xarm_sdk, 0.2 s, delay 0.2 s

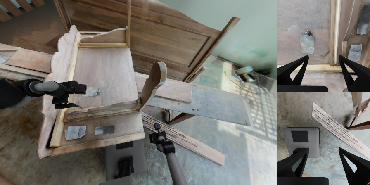R 180 -300 -177, 18 -1 -98, 0 -100 1, 89. L 471 179 141, 0 -17 -99, -100 4 0, 88. Base. Camera 283 -91 586, 37 -15 -91, -16 -98 10
right.set_servo_cartesian([180.3, -300.1, -176.8, 179.4, -10.3, 0.1])
right.set_gripper_position(840)
left.set_servo_cartesian([471.1, 179.3, 141.5, -179.9, -9.5, -92.1])
left.set_gripper_position(835)
base.move(0.0, 0.0, 0.0)

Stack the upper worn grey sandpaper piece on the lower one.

right.set_servo_cartesian([180.1, -300.1, -176.9, 179.5, -10.3, 0.2])
left.set_servo_cartesian([525.6, 161.5, 136.3, -179.9, -9.8, -92.6])
left.set_gripper_position(850)
